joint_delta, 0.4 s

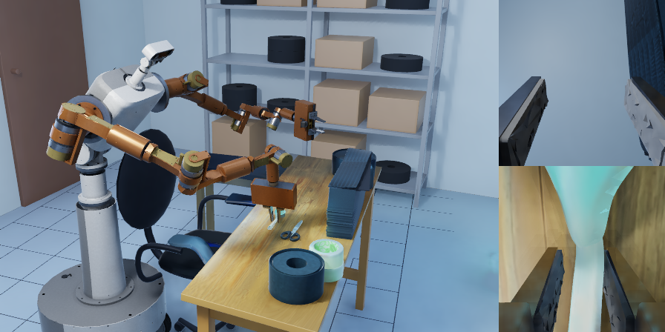R joints 19 79 31 -55 65 86 -36, 566 -6 36, 0 21 -98, 100 0 0, 17. L joints 23 34 -60 -103 -3 11 32, 643 361 291, 81 -59 -2, -2 1 -100, 36. Camera 1075 -1678 875, -32 88 -34, 94 34 0

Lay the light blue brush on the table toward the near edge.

R501505498504498499498483 L500500500500500500500499
